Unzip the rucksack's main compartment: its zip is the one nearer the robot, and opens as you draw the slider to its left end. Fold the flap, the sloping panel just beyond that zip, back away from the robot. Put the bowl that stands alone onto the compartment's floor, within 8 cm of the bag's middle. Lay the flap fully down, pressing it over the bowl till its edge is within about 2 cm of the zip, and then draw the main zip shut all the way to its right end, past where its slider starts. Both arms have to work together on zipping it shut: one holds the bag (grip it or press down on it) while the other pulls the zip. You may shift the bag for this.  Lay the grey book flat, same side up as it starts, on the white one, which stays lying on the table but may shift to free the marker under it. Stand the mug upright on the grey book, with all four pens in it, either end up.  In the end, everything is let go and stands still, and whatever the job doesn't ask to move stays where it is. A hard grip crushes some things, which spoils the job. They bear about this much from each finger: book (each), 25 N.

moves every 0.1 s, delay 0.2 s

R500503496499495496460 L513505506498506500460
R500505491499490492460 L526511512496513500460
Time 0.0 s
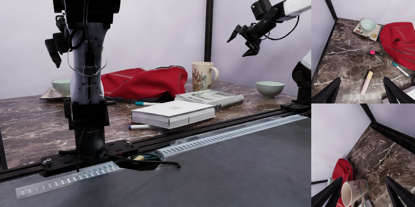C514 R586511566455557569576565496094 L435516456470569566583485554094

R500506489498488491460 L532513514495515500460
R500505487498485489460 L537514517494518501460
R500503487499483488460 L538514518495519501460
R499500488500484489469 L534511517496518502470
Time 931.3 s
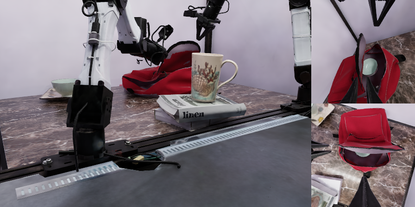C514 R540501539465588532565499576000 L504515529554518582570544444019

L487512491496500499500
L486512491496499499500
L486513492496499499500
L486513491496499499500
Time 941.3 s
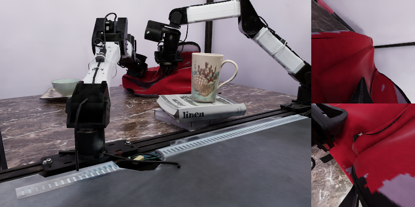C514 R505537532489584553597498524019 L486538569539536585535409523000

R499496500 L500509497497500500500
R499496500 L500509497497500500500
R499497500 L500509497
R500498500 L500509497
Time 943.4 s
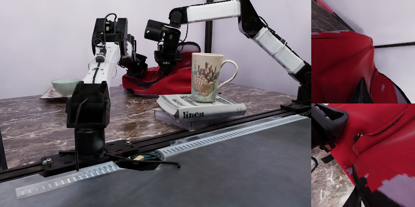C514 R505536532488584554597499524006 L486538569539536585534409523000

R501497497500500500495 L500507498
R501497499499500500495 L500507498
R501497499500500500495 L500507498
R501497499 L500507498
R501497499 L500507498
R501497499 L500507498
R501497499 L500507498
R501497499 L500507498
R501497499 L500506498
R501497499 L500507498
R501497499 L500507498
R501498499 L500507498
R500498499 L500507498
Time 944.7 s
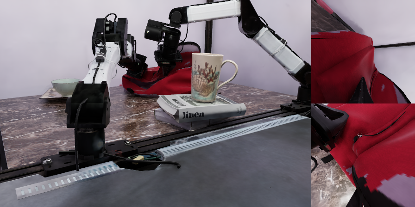C514 R505536532489584554597498523005 L486538569539536585534409523000

L500507498
L500507498
L500507498
L500507498
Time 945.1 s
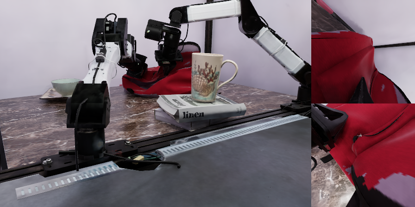C514 R506536532489584554597498523005 L486538569539536585534409523000

L500507498
L500507498
L500507498
L500507498
R491492506507502506496 L500507498
R484485512514503511496 L500507498
R485484511519503512496 L500507498
R486484510523504513496 L500507498
R486483509524504513496 L499507498
R487482509524504513496 L500507498
R487482508523503513497 L500507498
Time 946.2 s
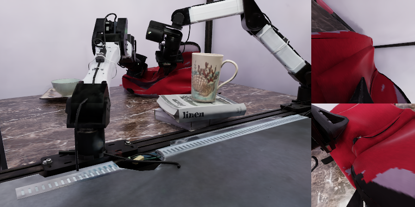C514 R506536532487577562597498523004 L486538569539536585534409523000

R487481507522503513497 L500507498
R489482505521503511497 L500507498
R490484503520502510497 L500507498
R491486501519502509497 L500507498
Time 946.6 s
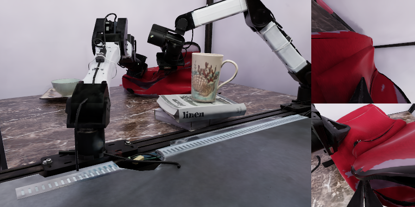C514 R506536532484567572597499523004 L486538569539536585534409523000

R493488500516501508497 L500507498
R494490499514501507497 L500507498
R495493497513501506497 L500507498
R496495496512500505497 L500507498
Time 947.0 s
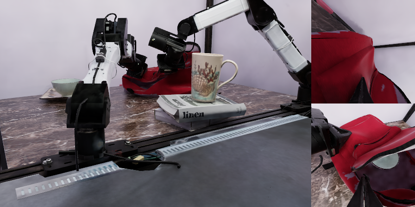C514 R506535532482559579597499523004 L486538569539536585534409523000

R497498495512500504497 L500507498
R496498495510500503497 L500507498
R496498495508500503497 L500507498
R495499495506500503497 L500507498
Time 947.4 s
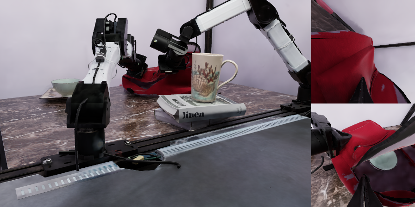C514 R507535532481553583597498523004 L486538569539536585534409523000

R495499495506500503497 L500507498
R495499495505500503497 L500507498
R495499495505500503497 L500507498
R495499495504500503497 L499507498
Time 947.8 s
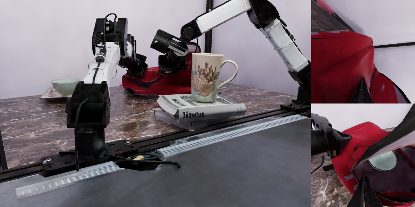C514 R507535532481551584597498523004 L486538569539536585534409523000

R495499495503500502497 L500507498
R495500495 L500507498
R495500496 L500507498
R495500497 L499507498
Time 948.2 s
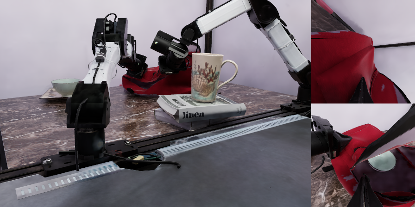C514 R507534532482549585597498522004 L486538569540536585534409523000

R496501498 L499507498
R496501500 L499507498
R497502501 L498506499
R497502502 L497506499497498501500
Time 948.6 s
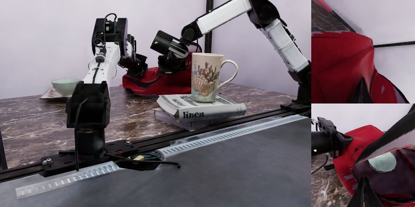C514 R507534531481548585597498523004 L486538569541536584534409522000

R497502502 L497506499497498501500
R497502502 L498506499497498501500
R498502501 L497507499497498501500
R498501501 L497506499497498501500
